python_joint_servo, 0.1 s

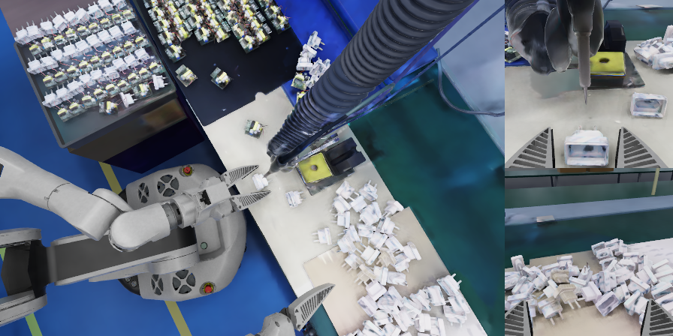R joints -68 1 0 -102 0 -54 -1, 511 -228 133, 90 -1 -44, -1 -100 0, 119. L joints 72 5 32 -93 -37 32 55, 420 99 21, 83 18 -53, 21 -98 0, 67. Base. Camera 387 35 710, 3 15 -99, 98 -21 0
right.servo_j([-1.194, 0.009, -0.006, -1.775, -0.001, -0.941, -0.019])
right.gripper.move(0.119)
left.servo_j([1.263, 0.089, 0.552, -1.626, -0.641, 0.556, 0.952])
left.gripper.move(0.067)
base.move(0.000, 0.000, 0.000)

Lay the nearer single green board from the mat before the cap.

left.servo_j([1.302, 0.114, 0.550, -1.724, -0.654, 0.599, 0.965])
left.gripper.move(0.068)
base.move(0.000, 0.000, 0.001)
